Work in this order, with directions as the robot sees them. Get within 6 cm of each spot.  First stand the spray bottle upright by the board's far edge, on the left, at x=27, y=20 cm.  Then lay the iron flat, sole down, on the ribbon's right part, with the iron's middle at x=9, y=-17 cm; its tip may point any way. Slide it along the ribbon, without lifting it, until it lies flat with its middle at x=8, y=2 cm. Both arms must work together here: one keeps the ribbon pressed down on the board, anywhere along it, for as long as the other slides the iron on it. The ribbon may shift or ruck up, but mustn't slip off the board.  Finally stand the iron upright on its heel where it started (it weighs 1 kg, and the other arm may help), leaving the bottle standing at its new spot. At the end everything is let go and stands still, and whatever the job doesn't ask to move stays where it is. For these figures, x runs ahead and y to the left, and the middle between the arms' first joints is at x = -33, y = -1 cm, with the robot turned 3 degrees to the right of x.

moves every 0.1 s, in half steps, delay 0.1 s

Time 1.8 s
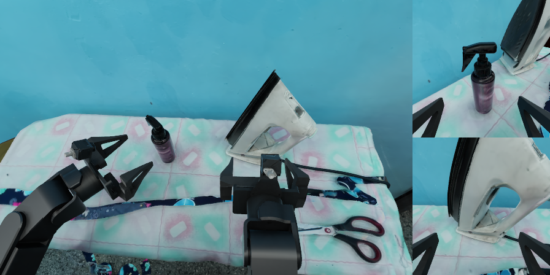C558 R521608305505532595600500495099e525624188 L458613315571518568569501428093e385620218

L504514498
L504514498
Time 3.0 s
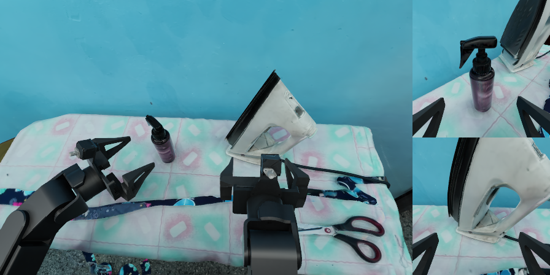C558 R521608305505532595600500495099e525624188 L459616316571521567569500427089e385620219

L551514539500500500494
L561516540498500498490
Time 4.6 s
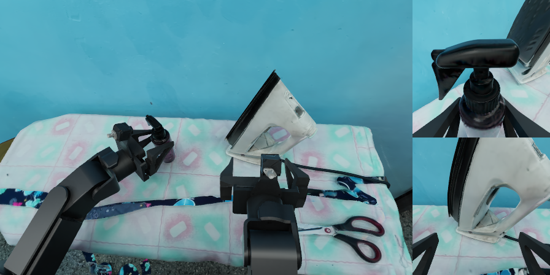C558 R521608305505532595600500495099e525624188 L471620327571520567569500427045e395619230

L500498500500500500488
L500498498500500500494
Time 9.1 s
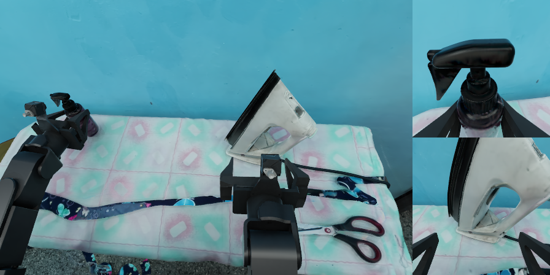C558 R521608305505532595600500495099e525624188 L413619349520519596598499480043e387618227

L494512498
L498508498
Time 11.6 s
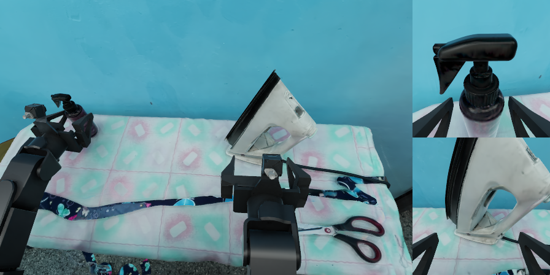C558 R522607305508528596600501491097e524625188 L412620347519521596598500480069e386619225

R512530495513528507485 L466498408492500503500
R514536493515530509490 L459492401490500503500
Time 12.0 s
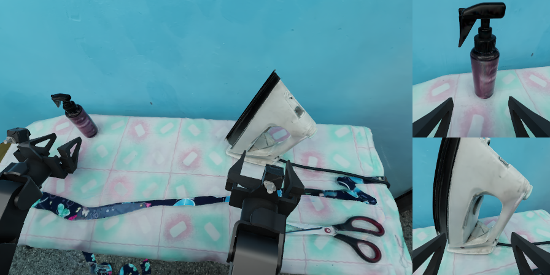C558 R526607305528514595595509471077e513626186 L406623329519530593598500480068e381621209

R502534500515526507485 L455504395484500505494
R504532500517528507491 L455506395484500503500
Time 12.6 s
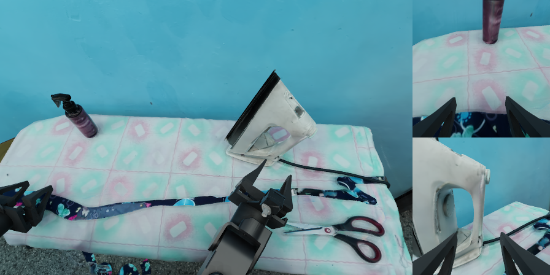C558 R531614303555501584581523447052e505626188 L395629301517548586598500480061e372617184

R496504506e515500513 L491492483
R494504506e519500511 L495490492
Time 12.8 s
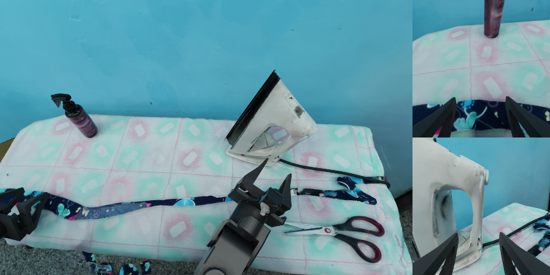C558 R531614303557501582579524444050e505626189 L394630298517550585598500480061e371616182

R493496511 L498490498
R500496506 L498492498
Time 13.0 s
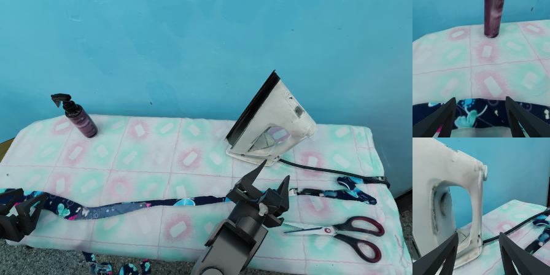C558 R530615303557501582579525444050e506626190 L394629298517550585598500480061e371616181

R500498504 L498492498
L498492498
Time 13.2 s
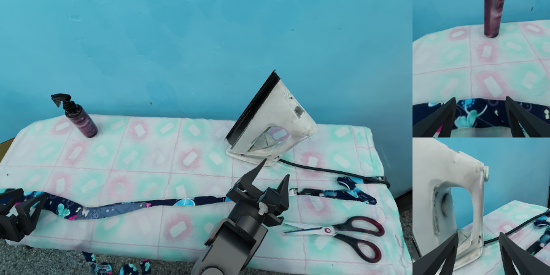C558 R530615303557501582579525445050e506626190 L394629298517550585598500480061e371616181

L498494498
hold
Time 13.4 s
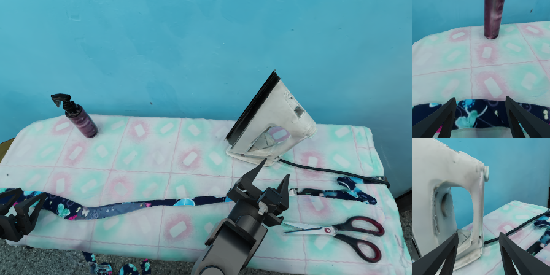C558 R530615303557501582580525445050e506626190 L393629298517549585598500480061e371616181

hold
hold
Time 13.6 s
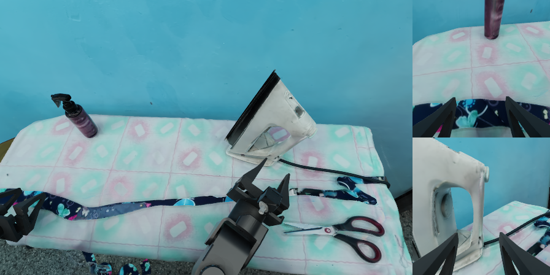C558 R530614304557500582580524445050e506626191 L393628298517549585598500480061e371616181

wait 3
R505500512
R512500523500502500500
R529500542
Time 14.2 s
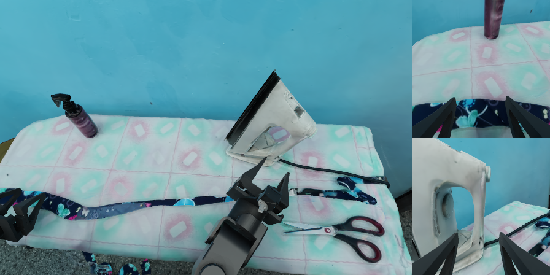C558 R530614305557500582580524445050e507626192 L393628298517549585598500480061e371616181

R540504555e554494562
R539506537500504500500e555494546
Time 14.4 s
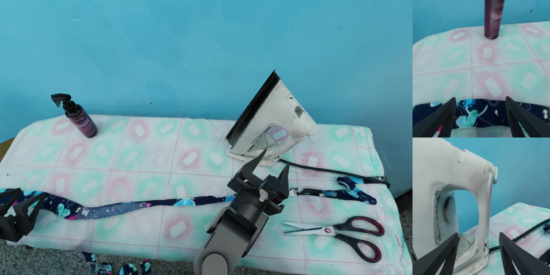C558 R532614310557500582579526445050e509626197 L393628298517549585598500480061e371616181

R533500540
R523508545
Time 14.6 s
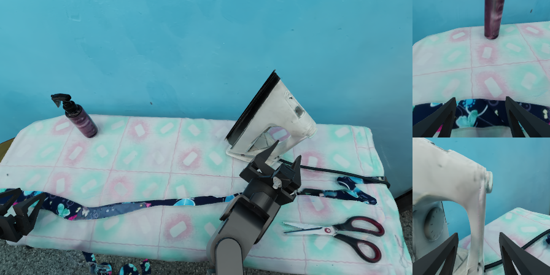C558 R538614314558499581579524444050e516625202 L393628298517549585598500480061e371616181

R521504537
R526500522
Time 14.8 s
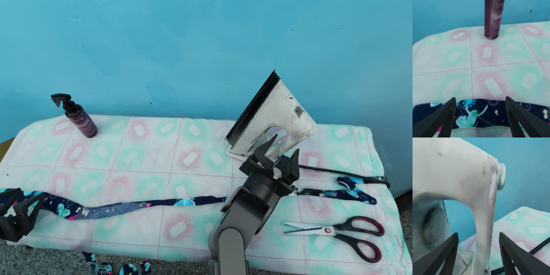C558 R538614319557499582580525445050e517624205 L393628298517549585598500480061e371616181

R525508514e525494518
R519508511e523494516
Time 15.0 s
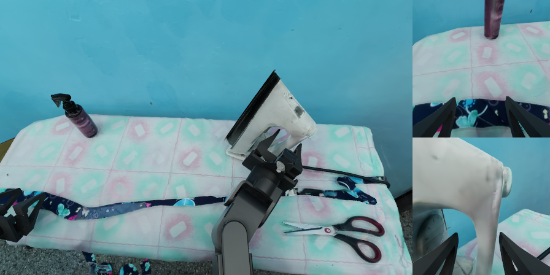C558 R540614320557500582579525444050e518624208 L393628298517549585598500480061e371616181

R508498505
R496502500500500500460
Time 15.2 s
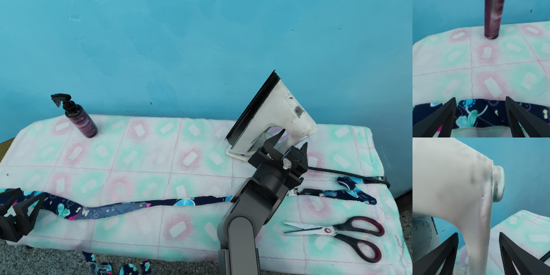C558 R543614321558499581579524444050e521623209 L393628298517549585598500480061e371616181

R494504500498500502460
R496504500498500502465
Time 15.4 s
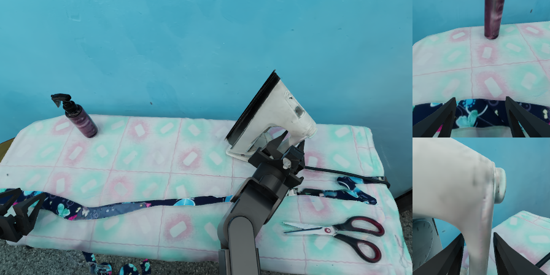C558 R542614322558499581579524444031e521623209 L393628298517549585598500480061e371616181

R498504498500502502474
R498504498500502502474
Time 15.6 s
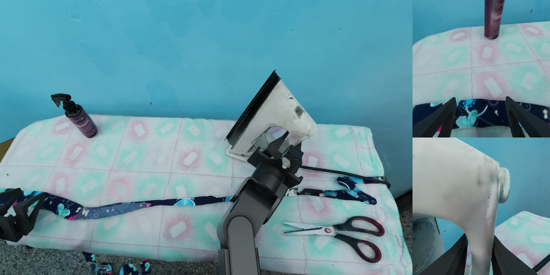C558 R542614322558499582579524444026e521623209 L393628298517549585598500480061e371616181

R502504498498500502474
R500496500
R500486498
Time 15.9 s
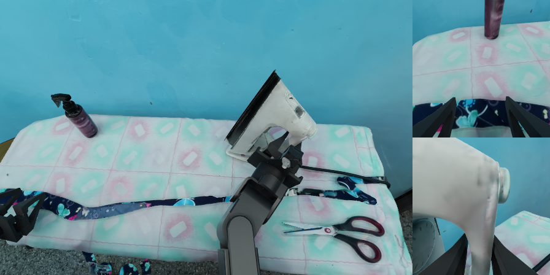C558 R542614322558499581579524444026e521623209 L393628298517549585598500480061e371616181

R500468498
R500452498
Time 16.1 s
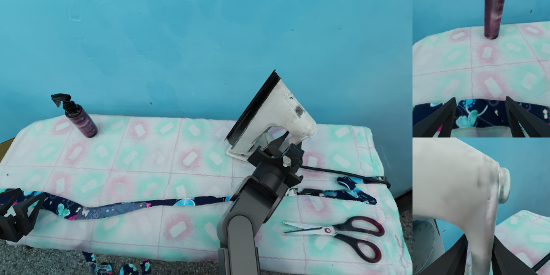C558 R542614322558501581579524443026e521623210 L393628298517549585598500480061e371616181

R498448498
R500442502510500497490
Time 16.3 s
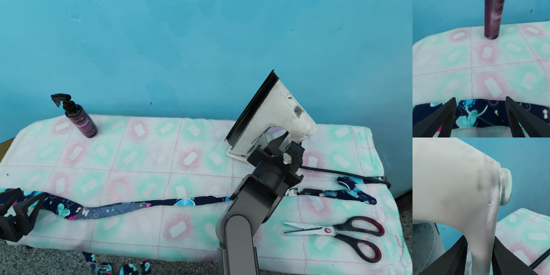C558 R542614321558505581578523442026e521623210 L393628298517549585598500480061e371616181

R500444504512500495490e519494513
R500446504512500495490e519494513
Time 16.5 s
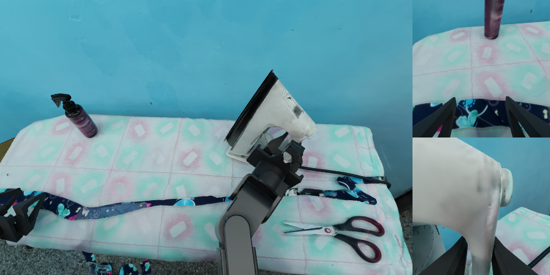C558 R542614321559506581578523441026e522623210 L393628298517549585598500480061e371616181

R502446506514498495490
R502448506514498497490
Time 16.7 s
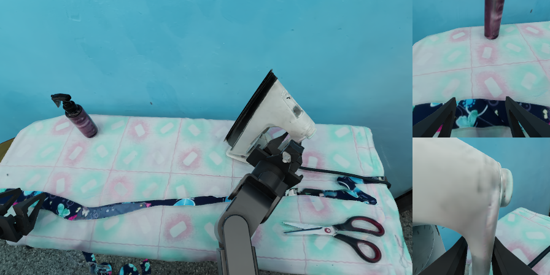C558 R542613321559506581578522441026e523623210 L393628298517549585598500480061e371616181

R502450504514500497490
R502448504514500497490
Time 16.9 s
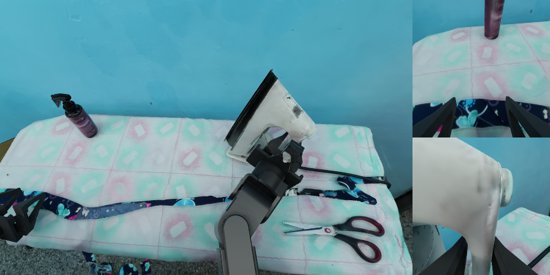C558 R542613321559506581578522441026e523623210 L393628298517549585598500480061e371616181

R502452504512498497490
R500458506510498497490
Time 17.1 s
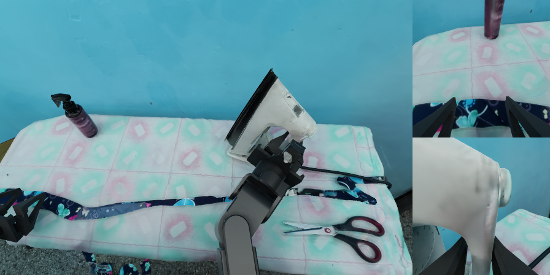C558 R542611321559505581578523442026e523623210 L393628298517549585598500480061e371616181

R500472504508500497490
R498488502
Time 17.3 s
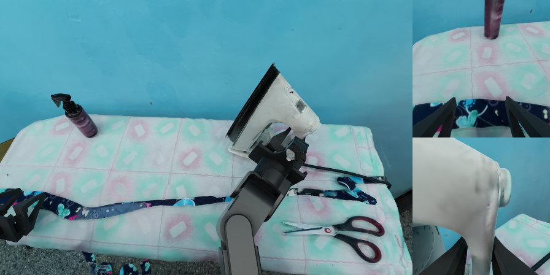C558 R543608321559502581578524443026e524622211 L393628298517549585598500480061e371616181

R496500500
R496502500
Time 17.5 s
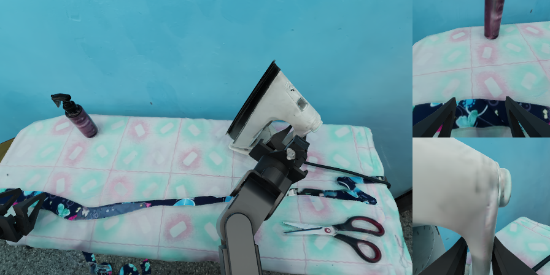C558 R543607321559500581578524443026e524622211 L393628298517549585598500480061e371616181

hold
R496496498498498496490
R494490496497498492490
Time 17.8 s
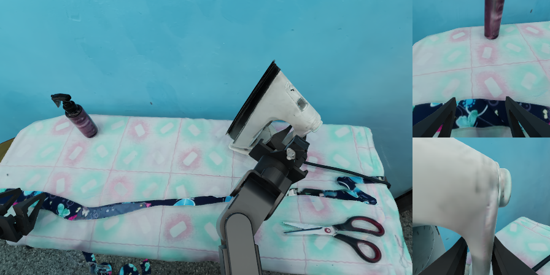C558 R542607321559500581579523443026e524622211 L393628298517549585598500480061e371616181

R485476493497494484490
R485466489494494476490
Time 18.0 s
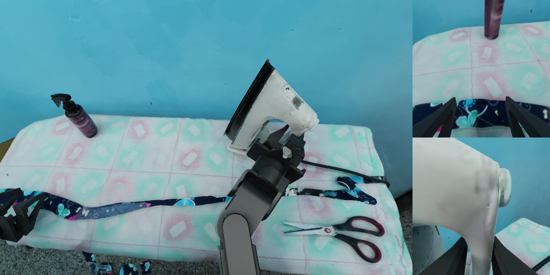C558 R541605321558499582580520444026e525622211 L393628298517549585598500480061e371616181

R483458483492492468490
R479460479490490467490
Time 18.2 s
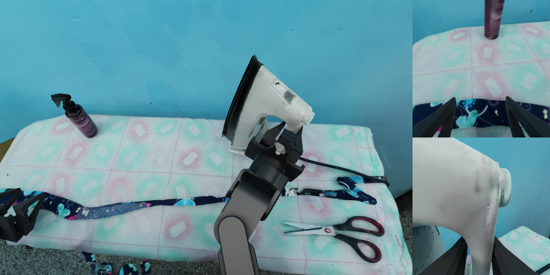C558 R539601321555496583583510446026e528621212 L393628298517549585598500480061e371616181

R478464477490490465490
R480468477490490465490
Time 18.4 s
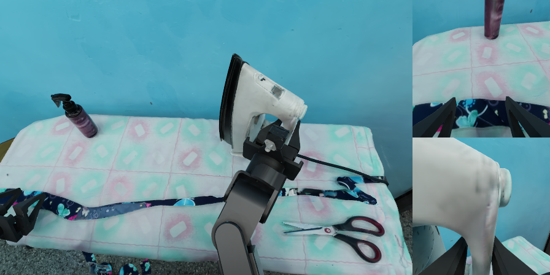C558 R536596320551492586586497449026e533620211 L393628298517549585598500480061e371616181

R480474477490490467490
R482476475492492465490
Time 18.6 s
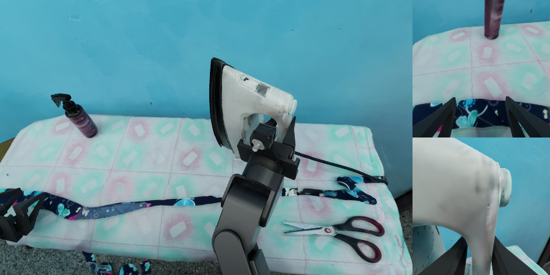C558 R533592319545489588587483453026e537619210 L393628298517549585598500480061e371616181

R482482477492492466490
R484488477490492467490
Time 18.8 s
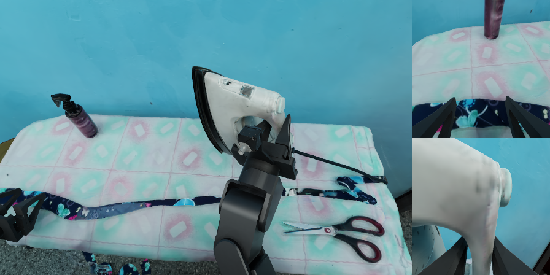C558 R529589317540486591586470458026e542617210 L393628298517549585598500480061e371616181

R484492477490492465490
R486496475492492466490
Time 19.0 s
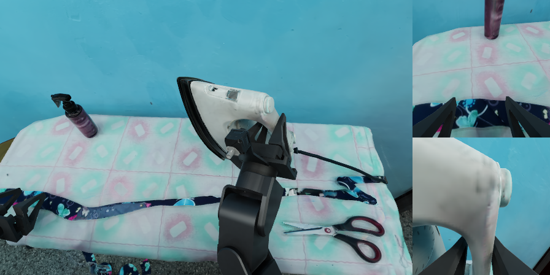C558 R526587316534485593582457463026e546616209 L393628298517549585598500480061e371616181

R486502477492494466490
R488506477490494467490
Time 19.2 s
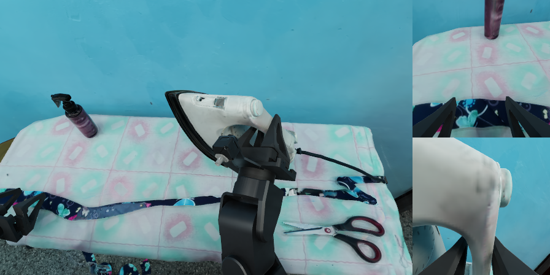C558 R524587314528483595577445467026e551614208 L393628298517549585598500480061e371616181

R488512479490494467490
R490514477492494466490
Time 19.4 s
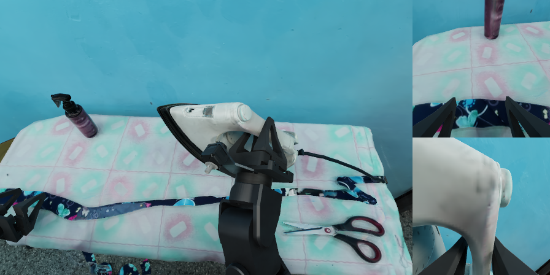C558 R521587313522484596570434473026e555612207 L393628298517549585598500480061e371616181

R488518479490494469490 L500506500
R488522477490494469490 L500512502
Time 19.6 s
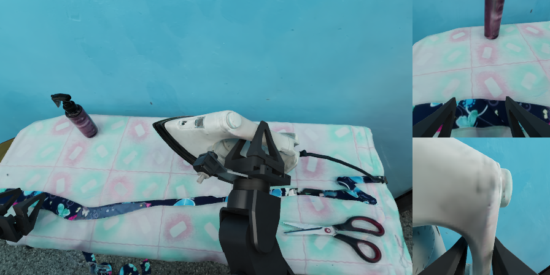C558 R518588311516484597561424478026e558610206 L393628298517549585598500480061e371616181

R488526477492494468490 L500524504
R490528479492494466490 L502536506
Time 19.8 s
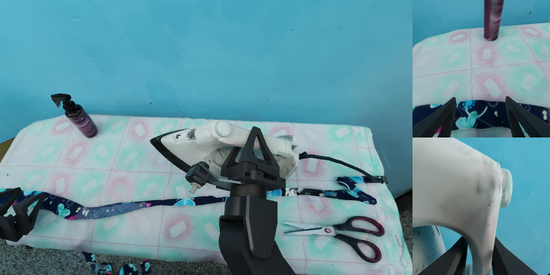C558 R515590309511486598552416482026e562607205 L394628298517548586598500480061e371616181

R491534481490494467490 L502548504
R493534480492494466490 L500552504
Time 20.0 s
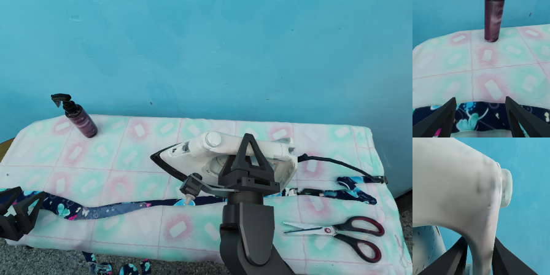C558 R513593308505488599540409487026e564605205 L393629299517547587598501480061e371616181

R491532481492494468490 L504548502
R489532481492496468490 L508546501
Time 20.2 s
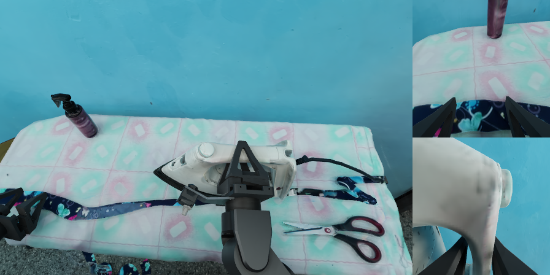C558 R510597306500492600528404492026e567603205 L392632299516547587598501481061e371616181

R489530483492496468490 L508542499
R491528485492494470490 L508540497
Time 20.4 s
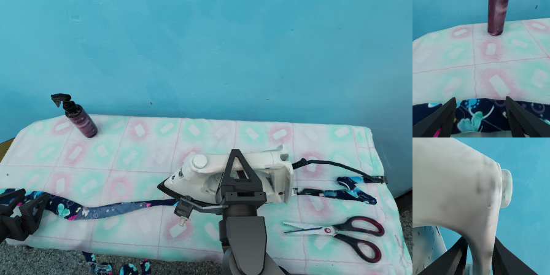C558 R508601304495496600515401497026e569602205 L392634299516547587598501481061e371616181

R502508494499498484490 L510530499
R508502499503502492490e502500496 L512526499
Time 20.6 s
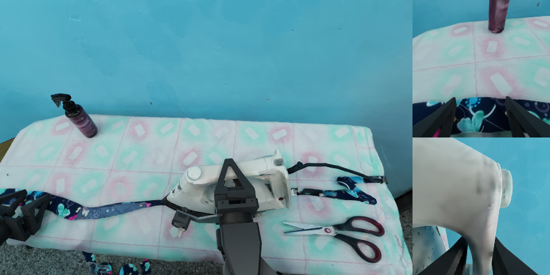C558 R506606302492501600505400502026e570600205 L391635300516547587598501481061e371616181

R506504504503502492490 L512524499
R506514502499502492490 L512524499
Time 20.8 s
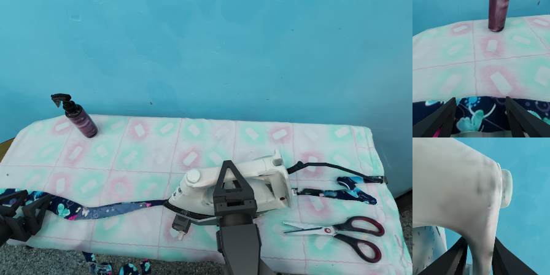C558 R505606301490501600501400501026e571600205 L391636300516547587598501481061e371616181

R510512501500504494490 L510522499
R514512505 L512522499
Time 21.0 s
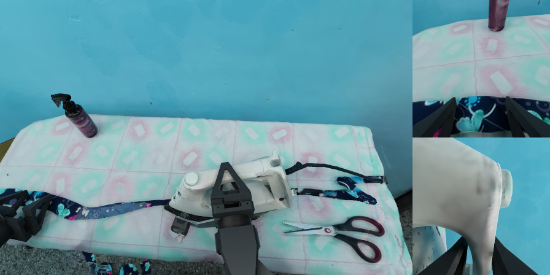C558 R504607301489502599498400502026e571600205 L391636300516547587598501481061e371616181

R517512507502506500490 L510520499
R519518507 L508516499
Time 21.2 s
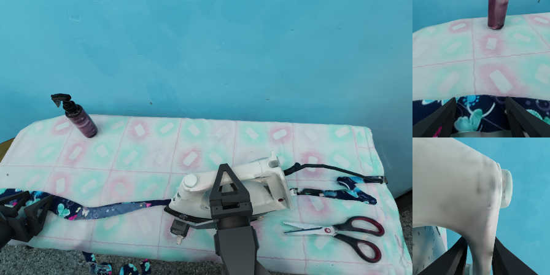C558 R504608301489502599497400502026e571600205 L392637299516548586598501481061e371616181

R516522505500506498490 L504510500
R516522503 L504510498
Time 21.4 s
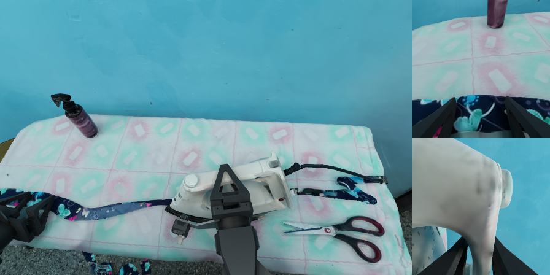C558 R504609301489502599496400501026e571600205 L392638299516548586598501481061e372616181

R514522503 L504510498
R514518503 L504510498
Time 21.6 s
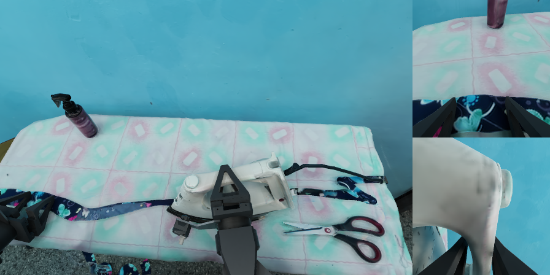C558 R504610301489502599495400501026e570600205 L392638299516548586598501481061e372616181

R514516503500506502490 L504508498
R514514501 L504508498
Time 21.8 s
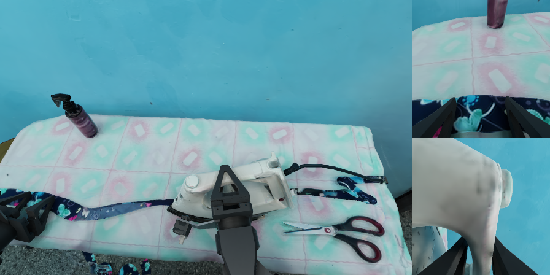C558 R504610301489501599495400501026e570600205 L392638299516548586598501481061e372616181

R514514501498506502490 L504508498
R514514501498506502490 L504508498
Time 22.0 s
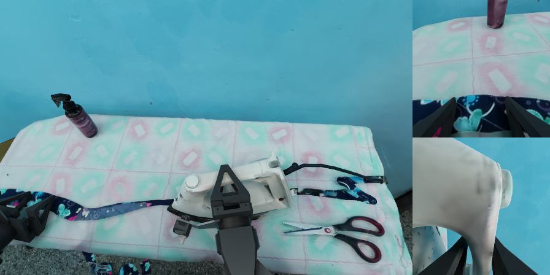C558 R504610301488501599495400501026e570600205 L392638299516548586598501481061e372616181

R514514501498506502490 L504508498
R514512501 L504508498
